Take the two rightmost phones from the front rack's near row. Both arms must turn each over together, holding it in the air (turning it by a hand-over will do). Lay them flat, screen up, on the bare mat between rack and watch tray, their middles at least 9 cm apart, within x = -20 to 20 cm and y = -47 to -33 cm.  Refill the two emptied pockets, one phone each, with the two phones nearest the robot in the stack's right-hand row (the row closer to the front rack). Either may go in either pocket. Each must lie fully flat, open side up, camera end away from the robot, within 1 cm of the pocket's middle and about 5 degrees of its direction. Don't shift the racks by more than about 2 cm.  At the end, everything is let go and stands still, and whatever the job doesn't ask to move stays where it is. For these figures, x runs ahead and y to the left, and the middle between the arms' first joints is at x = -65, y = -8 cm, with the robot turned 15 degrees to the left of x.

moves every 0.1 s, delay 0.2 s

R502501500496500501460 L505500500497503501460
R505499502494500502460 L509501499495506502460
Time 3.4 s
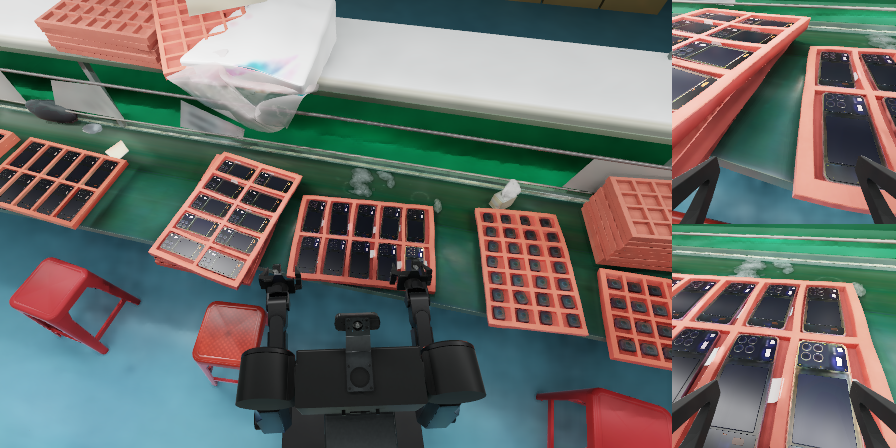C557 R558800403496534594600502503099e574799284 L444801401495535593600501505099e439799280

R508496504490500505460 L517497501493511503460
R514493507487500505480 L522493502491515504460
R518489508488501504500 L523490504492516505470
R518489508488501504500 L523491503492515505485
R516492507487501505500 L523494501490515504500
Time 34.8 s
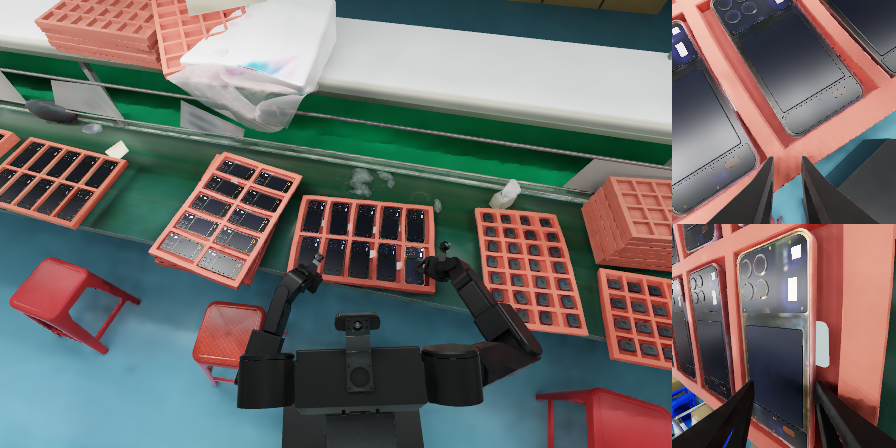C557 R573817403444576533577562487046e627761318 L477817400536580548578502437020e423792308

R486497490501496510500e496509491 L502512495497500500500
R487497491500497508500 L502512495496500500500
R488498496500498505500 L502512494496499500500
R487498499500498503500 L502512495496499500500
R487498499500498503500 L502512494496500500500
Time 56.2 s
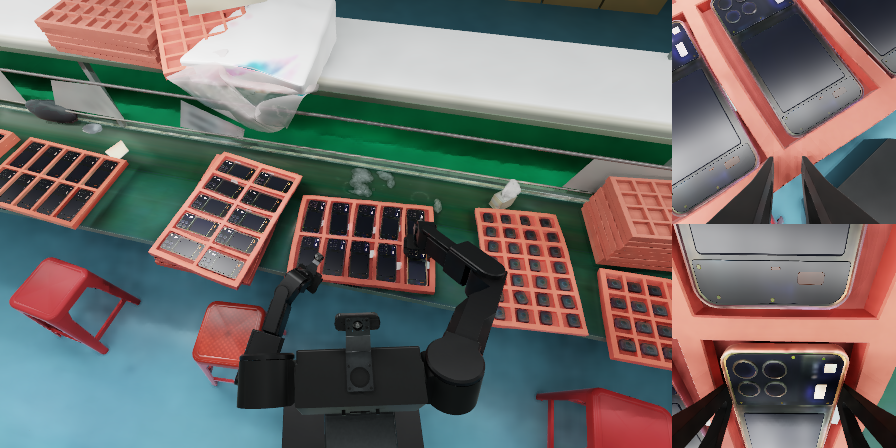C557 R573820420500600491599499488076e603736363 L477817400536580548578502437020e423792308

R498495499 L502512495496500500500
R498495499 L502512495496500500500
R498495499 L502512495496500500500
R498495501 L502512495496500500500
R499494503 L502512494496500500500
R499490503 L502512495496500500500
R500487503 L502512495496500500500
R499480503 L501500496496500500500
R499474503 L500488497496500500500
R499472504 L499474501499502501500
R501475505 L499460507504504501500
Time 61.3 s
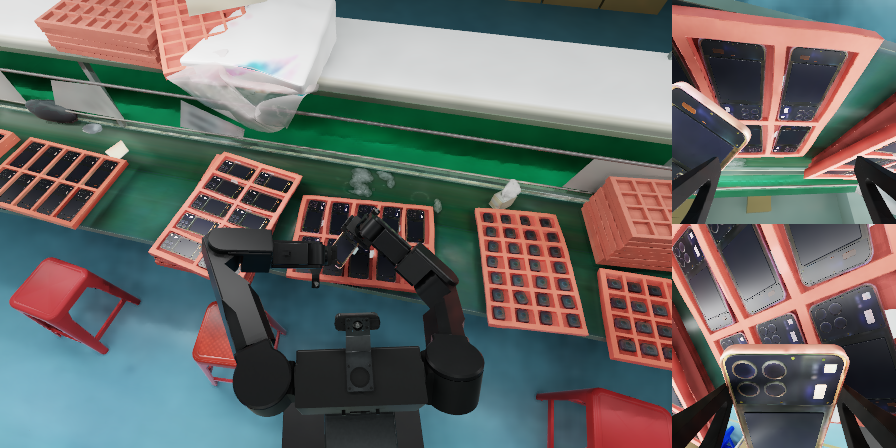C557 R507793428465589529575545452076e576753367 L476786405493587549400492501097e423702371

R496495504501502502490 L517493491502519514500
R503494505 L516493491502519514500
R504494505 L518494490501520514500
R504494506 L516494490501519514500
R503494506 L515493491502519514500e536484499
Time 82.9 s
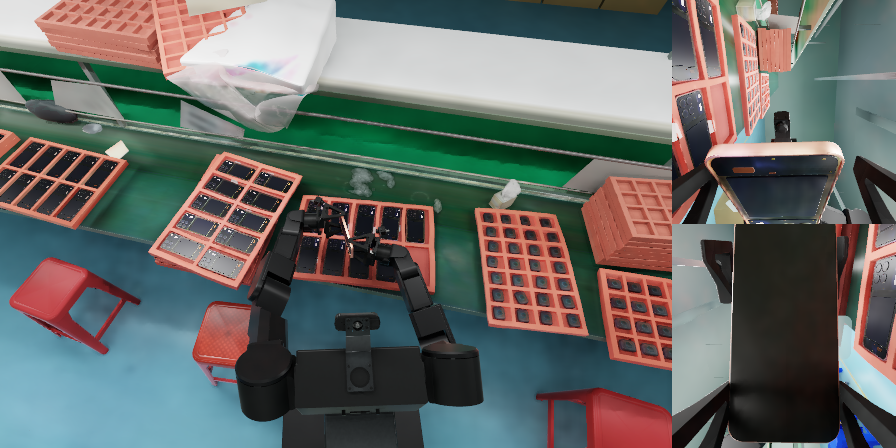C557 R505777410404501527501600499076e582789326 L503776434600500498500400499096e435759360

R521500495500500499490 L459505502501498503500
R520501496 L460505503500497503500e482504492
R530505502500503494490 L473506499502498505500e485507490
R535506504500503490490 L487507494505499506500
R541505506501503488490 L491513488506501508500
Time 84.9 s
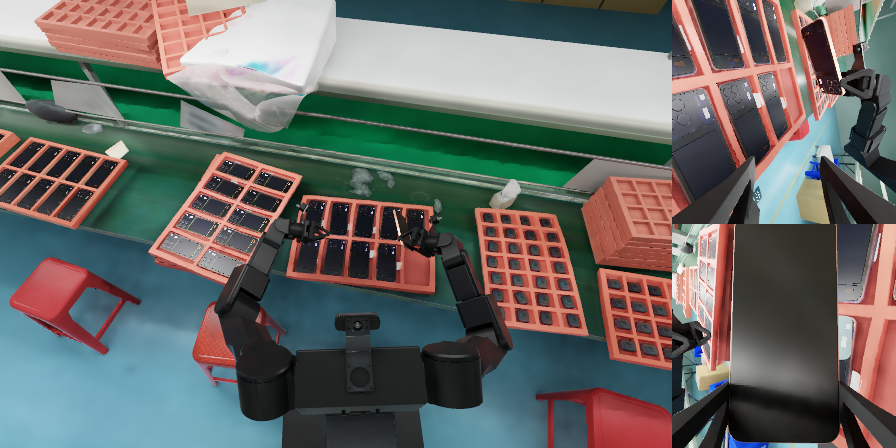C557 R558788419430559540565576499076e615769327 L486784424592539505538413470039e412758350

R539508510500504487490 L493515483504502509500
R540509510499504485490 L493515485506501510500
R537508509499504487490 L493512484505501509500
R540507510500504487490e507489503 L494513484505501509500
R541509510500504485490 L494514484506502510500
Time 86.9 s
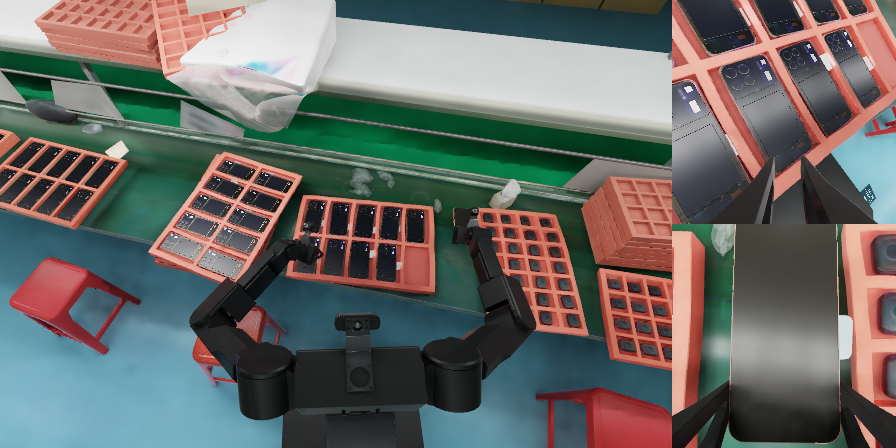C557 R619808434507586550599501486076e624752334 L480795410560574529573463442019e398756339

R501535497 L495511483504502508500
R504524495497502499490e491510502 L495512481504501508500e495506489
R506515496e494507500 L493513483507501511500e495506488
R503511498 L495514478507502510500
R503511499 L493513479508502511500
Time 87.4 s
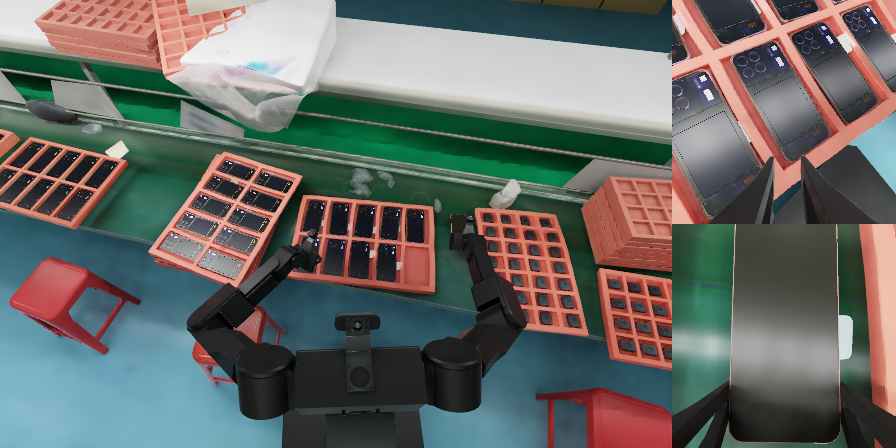C557 R619819435508587550599498487076e620756337 L478799407549579537577481440019e397756337

R503508499 L494521480505502510500
R503506498 L496529481503502508500
R502503499500502501514 L497533486501501504500
R502503499500502501514 L498534488
R502496500500501501513 L495525493498500502500
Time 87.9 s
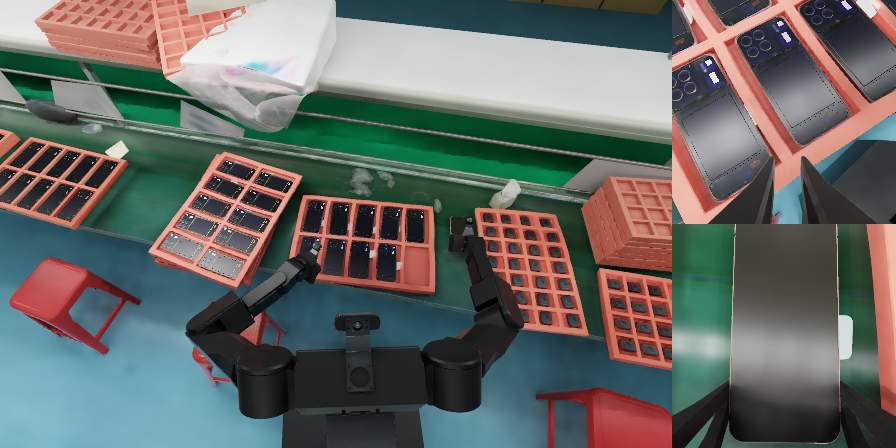C557 R619822435508587549599499486076e619757337 L477805402538580546578499437019e396758334

R502491499 L494516495498499503500
R503478499 L498508495
R502470501 L499507495
R507468501 L500507495
R507474500 L500507495
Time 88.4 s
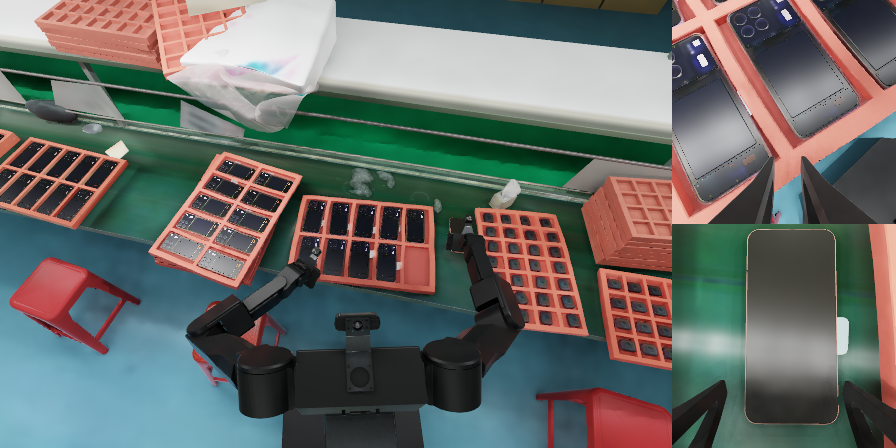C557 R618818435507587548599500486088e619756337 L475811401537581546578500438019e396760333

R504478501 L500507495
R503481502 L500505496
R505482502 L500502499
R506485501
R507486501
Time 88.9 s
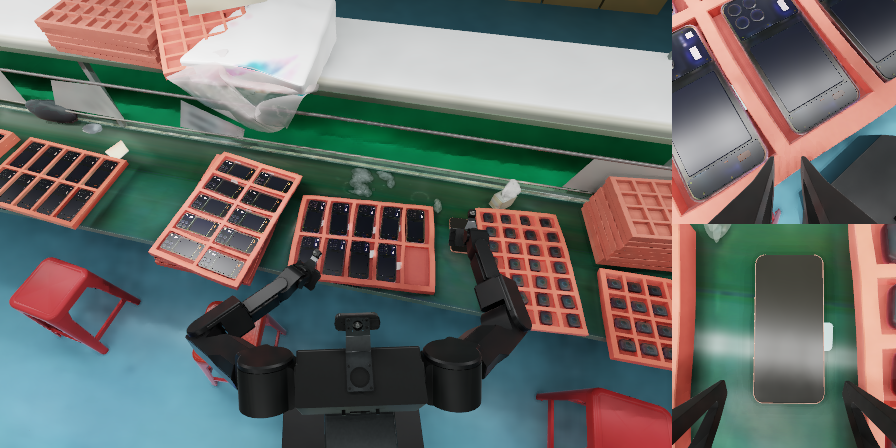C557 R618809434507587548599500486088e623754335 L475813400536582545578500438019e396760332

R506487501
R506486501
R506487501
R506490501
R506492501
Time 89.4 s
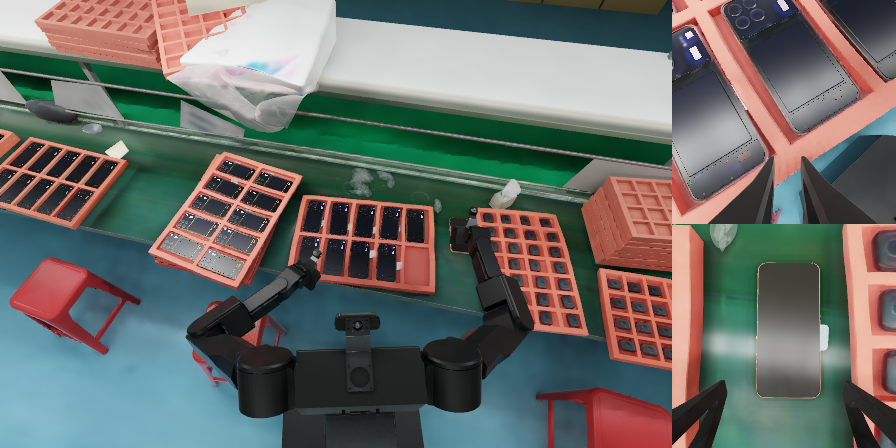C557 R618806434507587548599500486088e623753335 L475813400536582545578500438019e397760332

R506495500
R507495500
R507495500
R507495500
R505496500
R502497501
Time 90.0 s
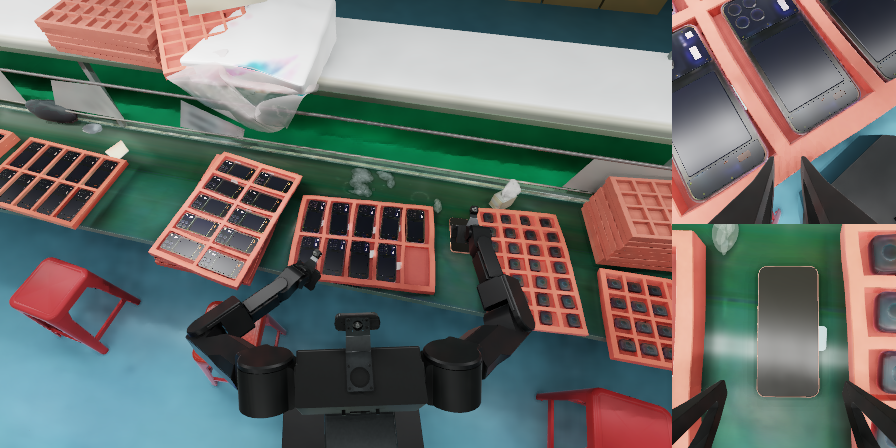C557 R619805434507587549599500486088e624752334 L475813400536582545578500438019e397760332

hold
hold
hold
hold
hold
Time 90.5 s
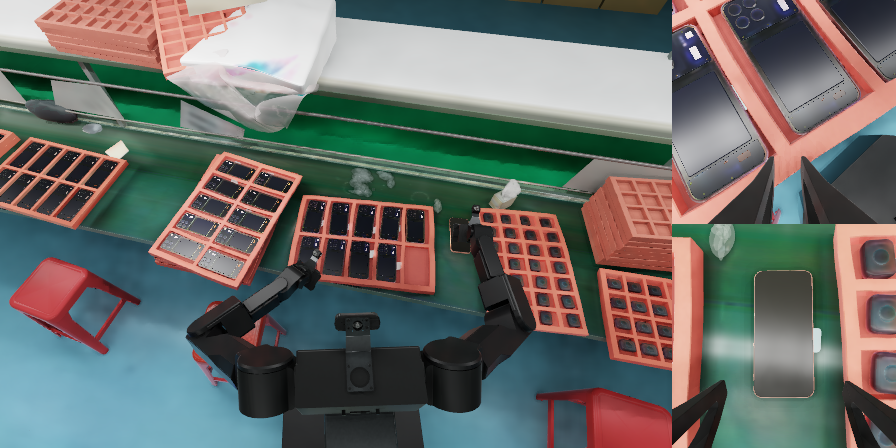C557 R620803435508587549599500485088e624752334 L475813400536582545578500438019e397761332

R488501499498500501460 L500504500
R476502498497500503460 L500507500
R462502500498498505470 L500508499
R452505501497496506490 L500507498
R448506501496496506500 L501505499
R463505500497497504500 L501504499
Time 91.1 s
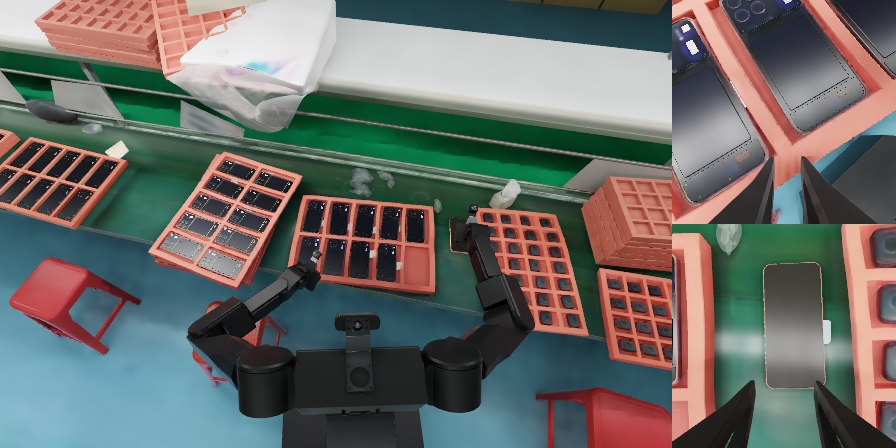C557 R614802433505589546599503483044e623753335 L475815400535582545579500438019e397761332

R464506499498497504500 L501503499
R461507497496497504500 L501503499
R450508498496496506500 L501504499
R459507499497496504500 L501503498
R463505499497496504500 L501503498
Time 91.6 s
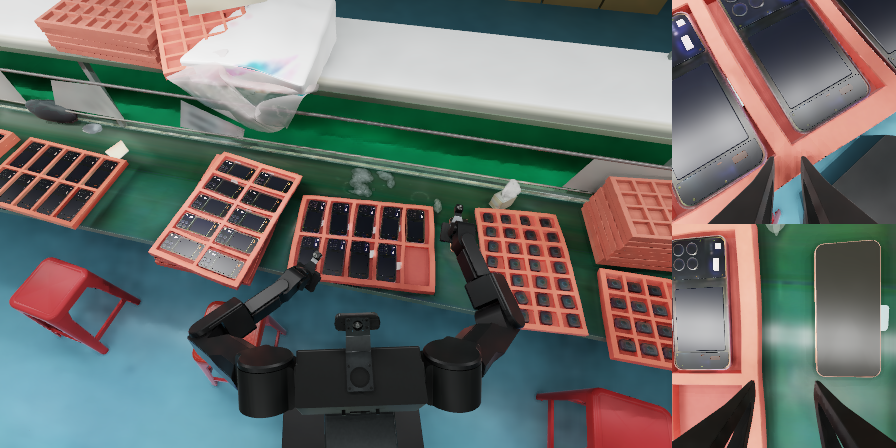C557 R599803433498591541598510484044e619756338 L475816400535582545579500438019e397762332

R462505498496498504500 L500503498
R453505499496497505500 L501504498
R458504500498495504500 L501504497
R462504499498496504500 L501505497
R463504498496498504500 L501505497
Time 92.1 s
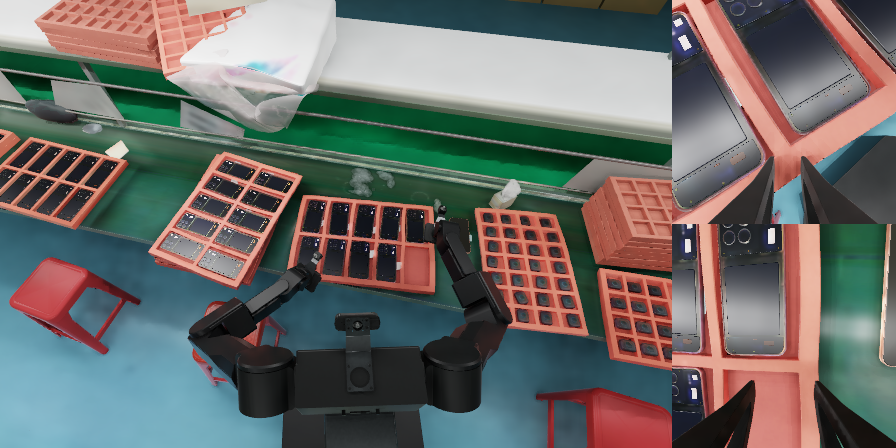C557 R580805432488593535598517487044e612760342 L476817400536582546578500438019e398762332

R455504498496497505500 L501506496
R459503499498496504500 L501506496
R462504498497497504500 L501506496
R465505497496498503500 L501506496
R461505498497497504500e485499513 L501506496
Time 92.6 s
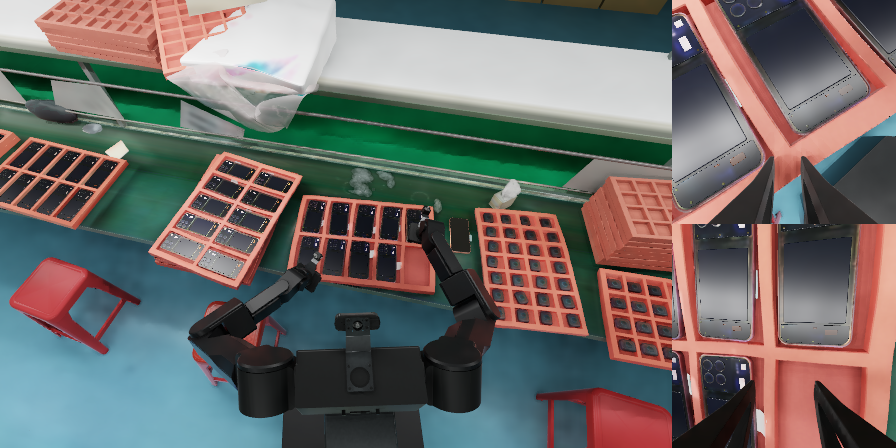C557 R568805431482594530596523486044e606762346 L476817400536581546578501438019e398762332

R463505498497497504500e487498512 L501506496
R480504499498498500500 L501506496
R485508500 L501506496
R485513498499498500500 L501506496
R486517496498498500500 L501506496
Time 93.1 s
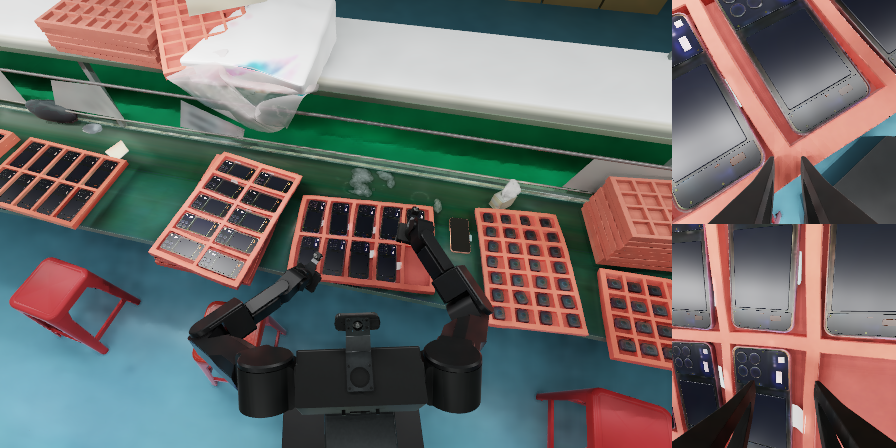C557 R556805430476593527595528487044e601762349 L476817400536581546578501438019e398762332

R489517496 L501506496
R490516496497499500500e496499504 L501506496
R490517495497499501500e497499503 L501506496
R494516496 L501506496
R495512499 L501506496
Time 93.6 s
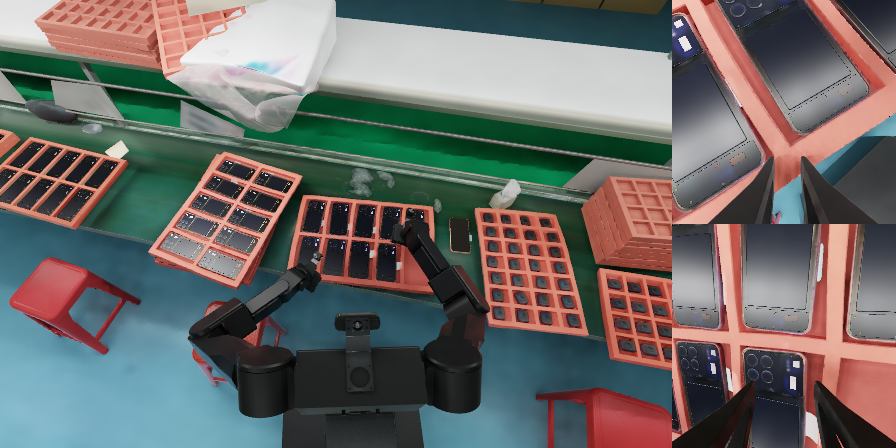C557 R552809430474593526595530488044e599763350 L476817400536581546578501438019e398762332

R494511498 L501506496
R493509497 L501506496
R493508496 L501506496
R493508496 L501506496
R493508496 L501506496
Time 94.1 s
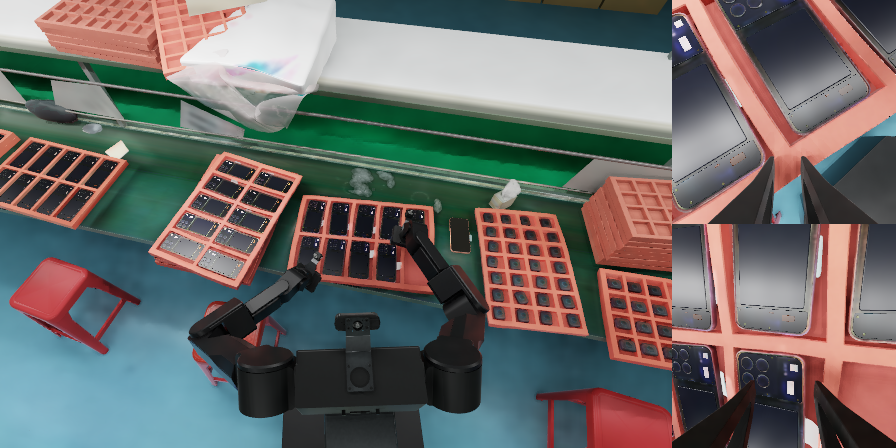C557 R552811430475593525595529487044e599763350 L476817400536581546578501438019e398762332

R493507497 L501506496
R495505498 L501506496
R499503499 L501506496
R500502499 L501506496
L501506496
L501506496
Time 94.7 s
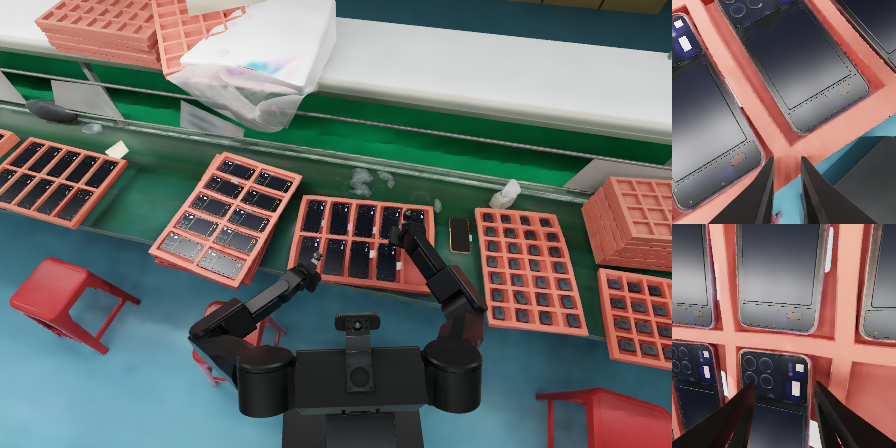C557 R550812430475594524595529488044e598763351 L476817400536581546578501438019e398762332

R500507499500500499500 L501507496
R499513498500500498500 L501507496
R499514496 L501508495
R499514495 L501508495
R500513497 L501509495
R501510498 L502509495
R500509496 L501510495
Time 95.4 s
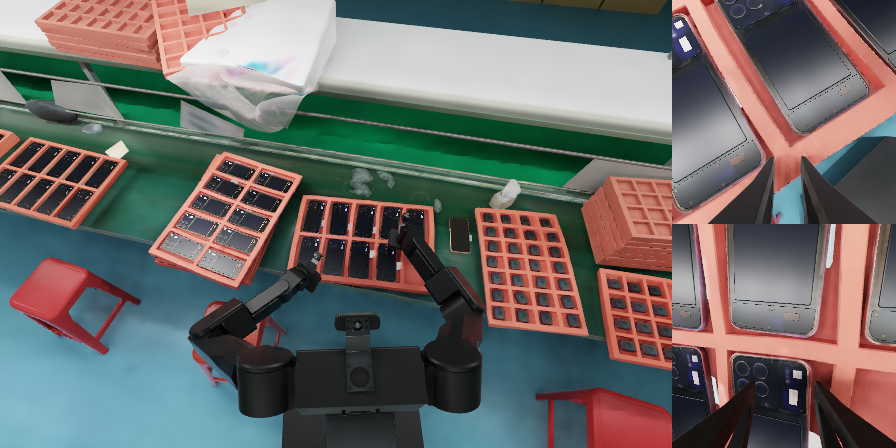C557 R550816430476594525595527488044e597764350 L476817400536581546578501438019e398762332

R499509495 L501510494
R499509495 L501510494
R499509494 L501511494
R500509494 L502511494
R500506496 L502511494
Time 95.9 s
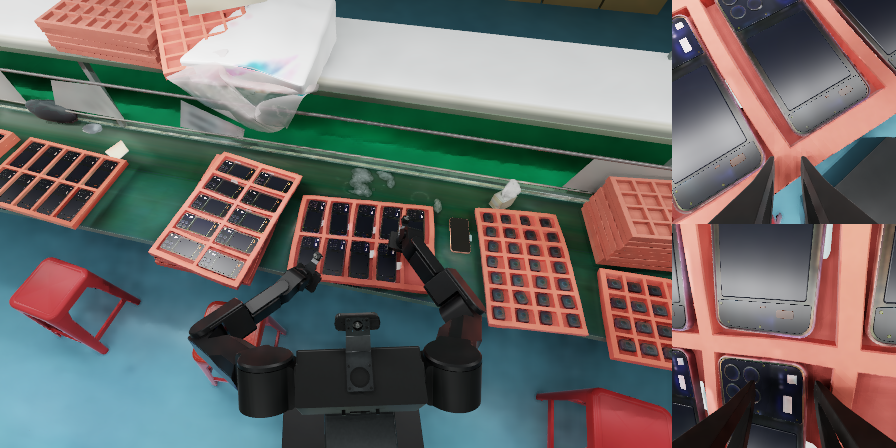C557 R550819429477594525596527488044e597765350 L476817400536581546578501438019e398762332

R500506496 L502511494
R500506496 L502511493
R500506496 L502511494
R500506495 L502511493
R500506495 L502511493
R500506495 L502511493
R500506495 L502511493
R498501498 L502511493
R496496500 L502511493
R495497500 L502511494
R494497501 L502511493
R493500500 L502511493
R491500500 L502511493
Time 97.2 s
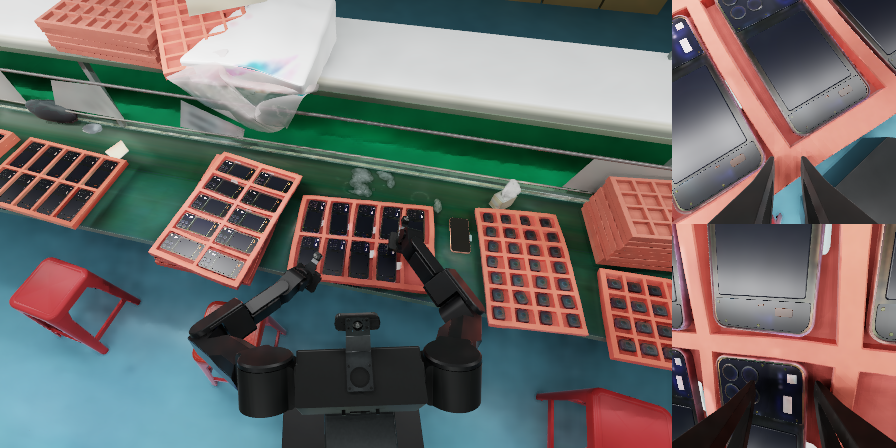C557 R550819429477594525595527487044e596766350 L476817400536581547578501438019e398762332

R491501500 L502511493
R492501500 L502511493
R492503498499499501500 L502511493
R491505496499499502500 L502511493
R490505494500499505500 L502511493
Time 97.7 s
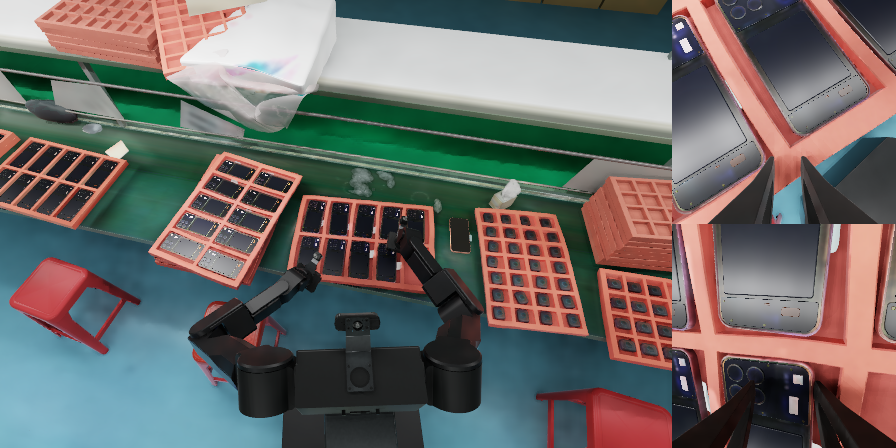C557 R549819429477594524595527487044e596766349 L476817400536581547578501438019e398762332

R488504493501499508500 L502511493
R486504491501498510500 L502511493
R486505489501498511500 L502511493
R484505487500498512500 L502511493
R481504485500498512500 L502511493
R480504484500497513500 L502511493
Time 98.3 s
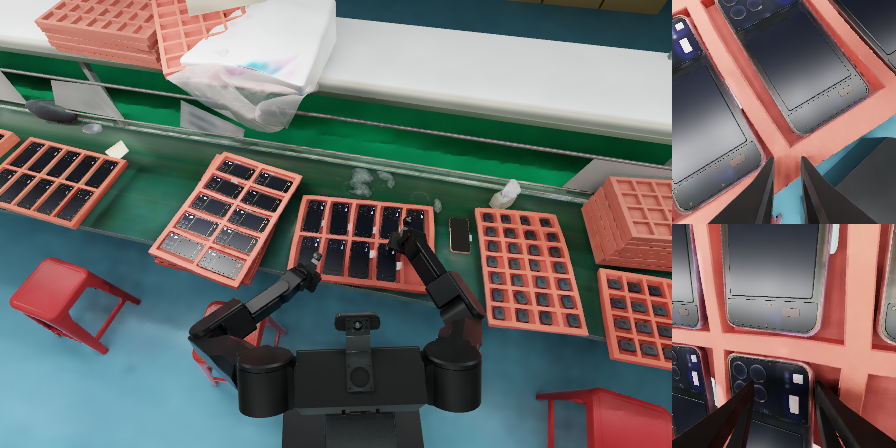C557 R549818429465589528591539487045e598768346 L476817400536581547578501438019e398762332

R478504482500496513500 L502511493
R477504481499496513500 L502511493
R477504480499496513500 L502511494
R477503480499496513500 L502511493
R477503480499495514500 L502511493
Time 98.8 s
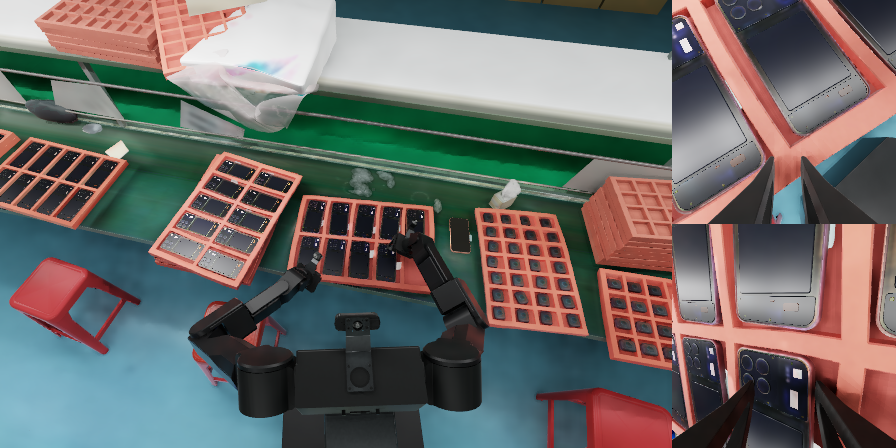C557 R549817428453582532584553487046e600771341 L476817400536581547578501438019e398762332

R477503481499495513500 L502511493
R478503483499496511500 L502511493
R482502485499496510500 L502511493
R486502487499496510500 L502511493
R488502489499497507500 L502511493
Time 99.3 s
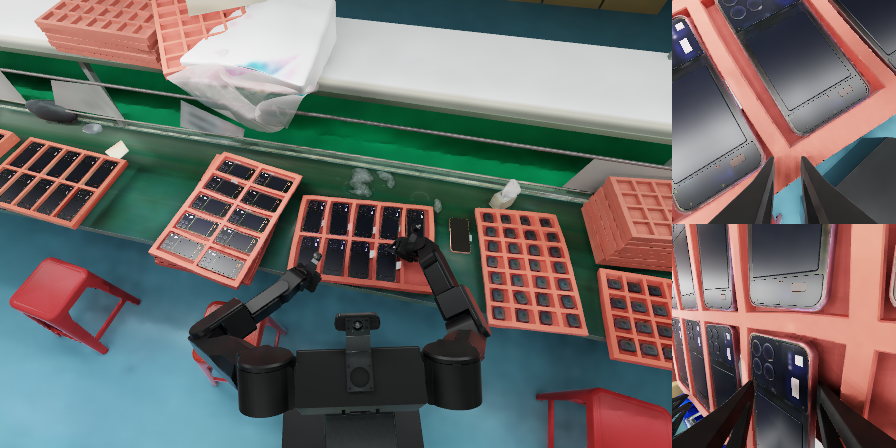C557 R548817424440573532575566489046e602774336 L476817400536581547578501438019e398762332

R490502493499498504500 L502511493
R490503493499498503500 L502511493
R490503493499498503500 L502511493
R491503494 L502511493
R491503494 L502511493
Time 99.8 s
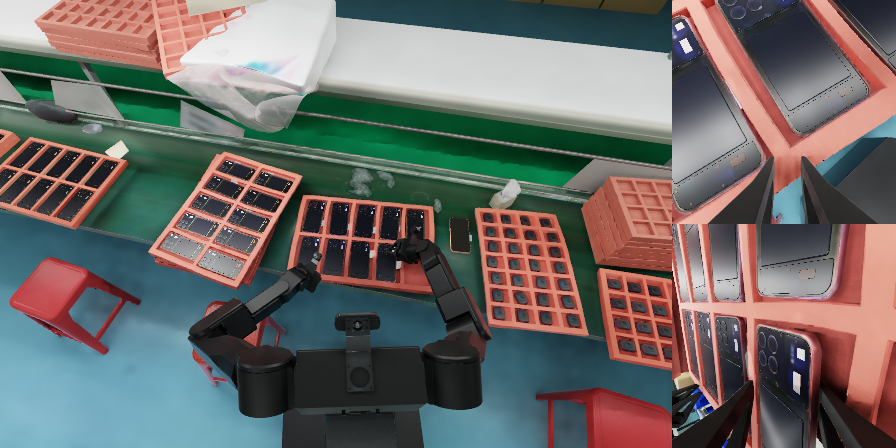C557 R547816423435569531571570491046e602775334 L476817400536581547578501438019e398762332

R491503494 L502511493
R491502494 L502511493
R491502494 L502511493
R492496497499499503500 L502511493
R493491500499499504500 L502511493
R493486502500499503493 L502511493
R493481505501499502493 L502511493
R491477504502498503500 L502511493
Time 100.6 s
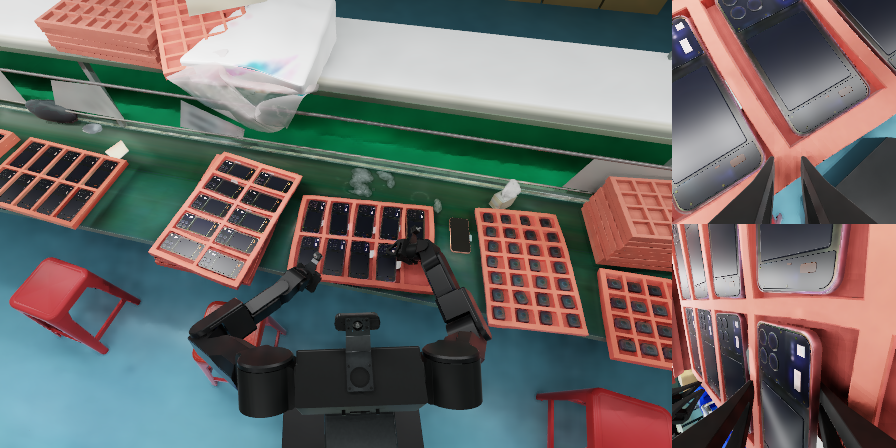C557 R546816422434569529570571490045e602775334 L476817400536581547578501438019e398762332

R489471505503498504500 L502511493
R489472506503499504500 L502511493
R491474507504499503500 L502511493
R491478506503499501500 L502511493
R491481506502500500500 L502511493
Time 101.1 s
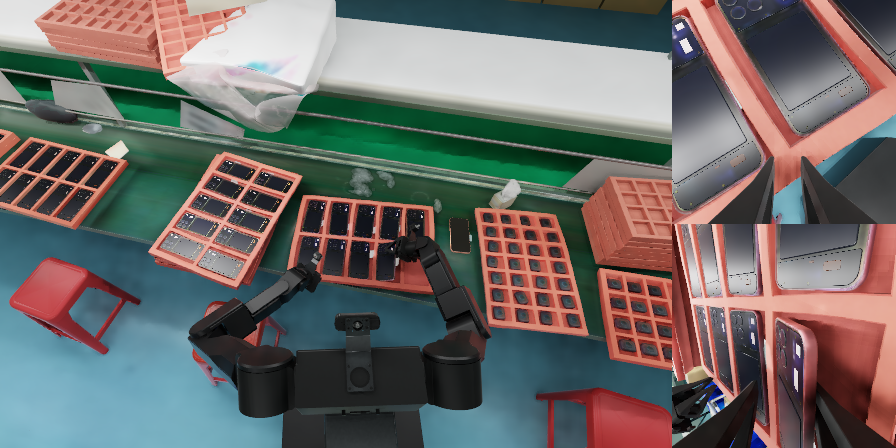C557 R544811422432568528568572490040e602774336 L476817400536581547578501438019e398762332

R491486506502500497494 L502511493
R492492505502499494494 L502511493
R492497502502498493489 L502511493
R493499501501498494492 L502511493
R494498501501499497500 L502511493
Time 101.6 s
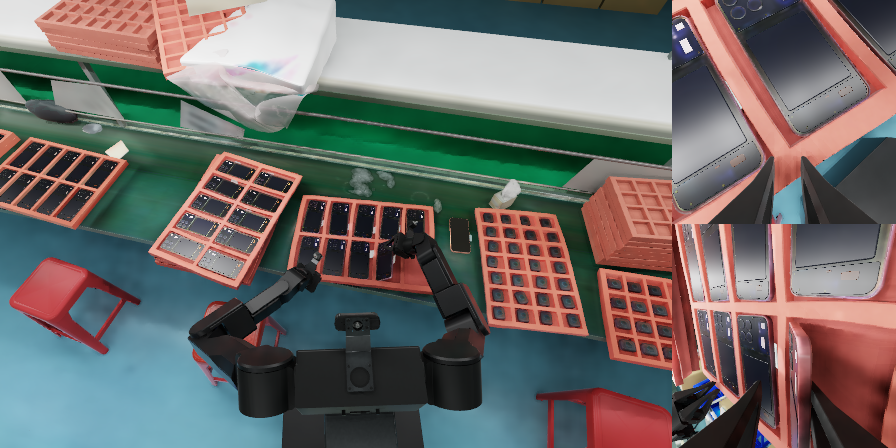C557 R543809424437572528572568489033e601773338 L476817400536581547578501438019e398762332

R496498502501499497491 L502511493
R498500501501499496491 L502511493
R497498501501499497495 L502511493
R499498501501499498482 L502511493
R500498502501499498482 L502511493
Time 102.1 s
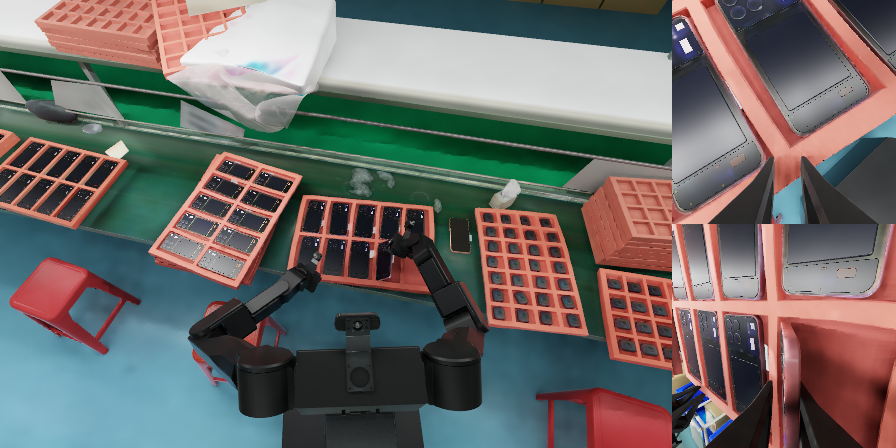C557 R542811423442577527577563489017e600772339 L476817400536581547578501438019e398762332

R501498502501499499492 L502511493
R501497502501500499492 L502511493
R500496502501500500492 L502511493
R500496502 L502511493
R500497502 L502511493
R500496502 L502511493
R500497502 L502511493
R501497502 L502511493
R501498501 L502511493
R501498501 L502511493
R501498501 L502511493
R501498501 L502511493
R501498501 L502511493
R501498501 L502511493
R500498501 L502511493
R500498501 L502511493
R500498501 L502511493
L502511493
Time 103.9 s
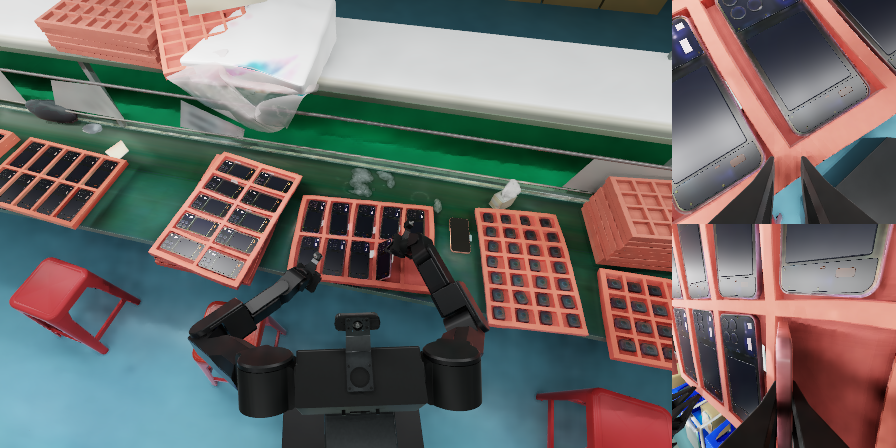C557 R542811424443577527578561489008e600772340 L476817400536581547578501438019e398762332

L502511493
L502511493
R499502499 L502511493
R499502499 L502511493
R500502498 L502511493
R501501499 L502511493
R500502499 L502511493
R499502499 L502511493
L502511493
R502499499 L502511493
R504496499 L502511493
R503494499 L502511493
R503493499 L502511493
R504491500 L502511493
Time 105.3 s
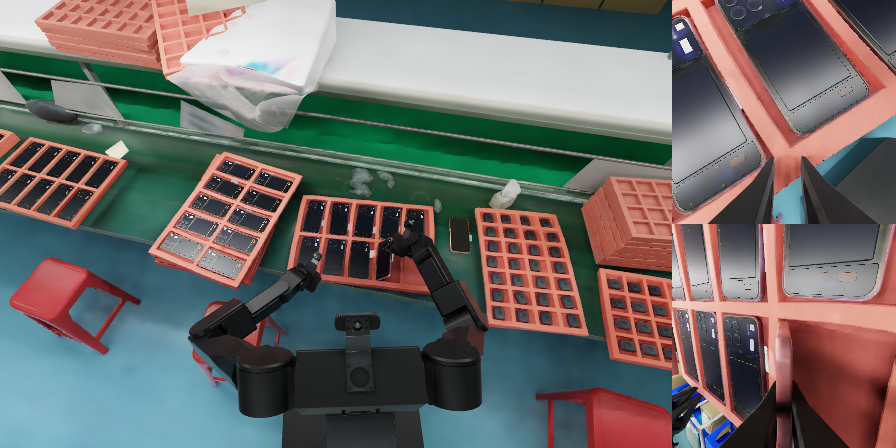C557 R542811424443577527578561490008e600772340 L476817400536581547578501438019e398762332

R505490500 L502511493
R504491501 L502511493
R503493502 L502511493
R503495503 L502511493
R503496503 L502511493
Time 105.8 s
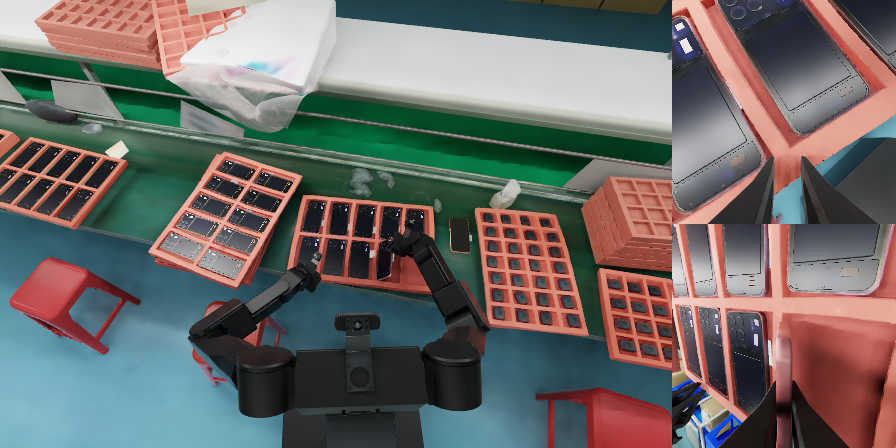C557 R542809423443578527579561490008e601771340 L476817400536581547578501438019e398762332

R503495503 L502511493
R503496503 L502511493
R503496502 L502511493
R502498501 L502511493
L502511493
L502511494
L502511493
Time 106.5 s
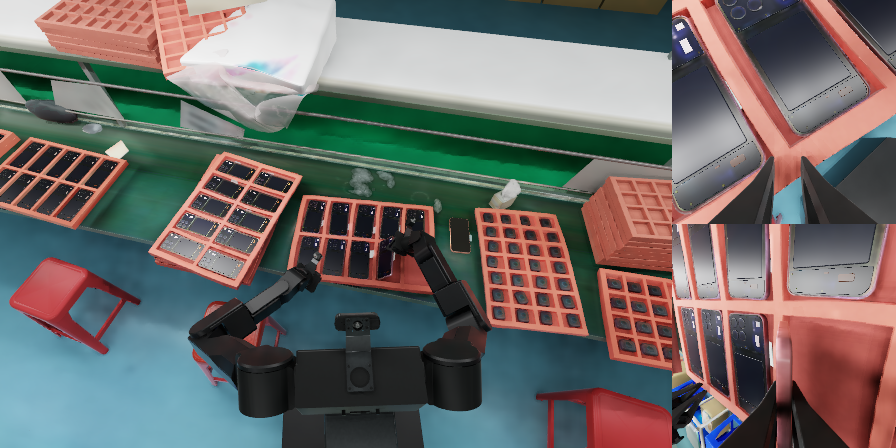C557 R543807423443578527578561490008e602771340 L476817400536581547578501438019e398762332

R500495500 L501500494
R500490500 L500489495
R499480501 L504470495495498496540
R499474502 L507452499494494492540
R497471502 L512444505496491489540
R495473501502498500492 L515447506495491487540
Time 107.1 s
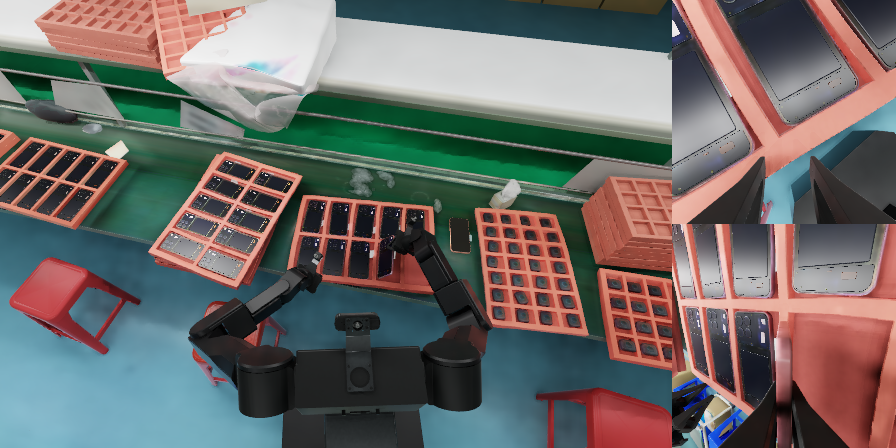C557 R543803423443578527578561489008e602770340 L476814397535584540581494441042e398762332

R486474500501496501492 L515455502493491487535
R479475500501495502492 L520456502494490486520e511509503
R468479499501493502492 L520454502494490486506e514510505
R460484497500491503492 L520456499493491485500
R452489495500489504492 L518460497493491486500
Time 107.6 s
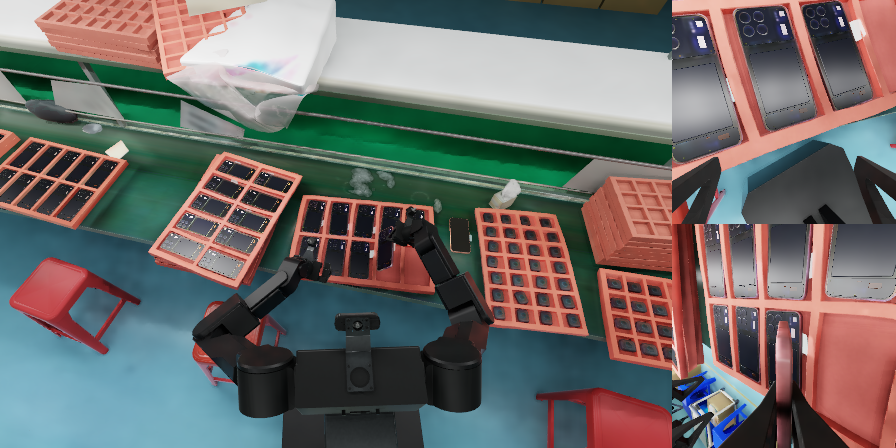C557 R541790424441576526578563492008e603766345 L480797398542583536588472463097e400764333

R453490496500490504492e484493519 L517459499493490487500
R457490497499491503492e485490520 L518458498493491487500
R461491499500491501492 L519455500494491486500
R458490498499491503492 L517453501494491486500
R456494496498491503492 L517455500494491487500
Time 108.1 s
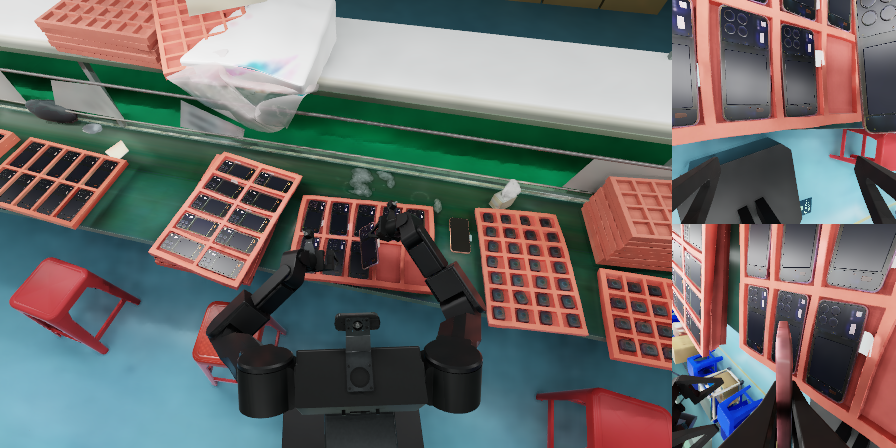C557 R523781423433572518574568504008e596763352 L487784396552580531585448490098e407768336

R457493497499491503492 L521460502495491487500e518494521
R461493497499492502492e481488518 L524466503496492488500e520496519
R473497498498494501492e489488514 L515476504499495493500
R489504499499497498492 L514488506502499496500
R495508499 L511498507502500498500
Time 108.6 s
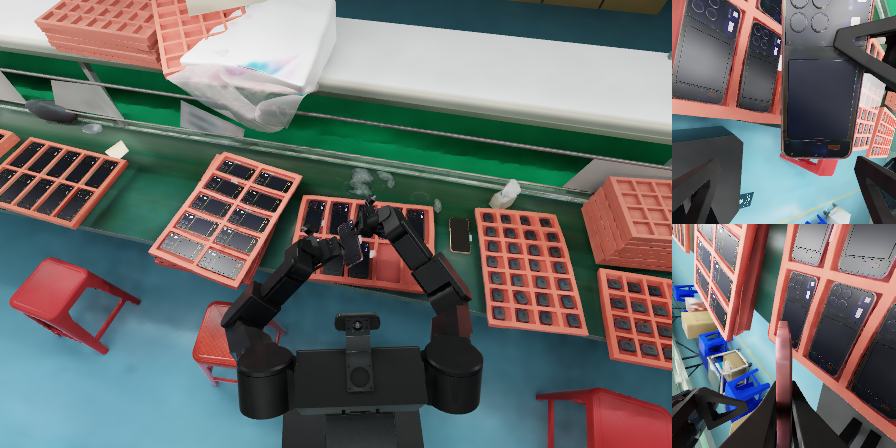C557 R505774421427568508568572513008e588760359 L495771396562573529573433514098e416769343

R495508498 L512504507
R495508498 L509506507
R495508498e502494503 L506507505
R495506498e503493503 L505508503
R501503500 L505507502
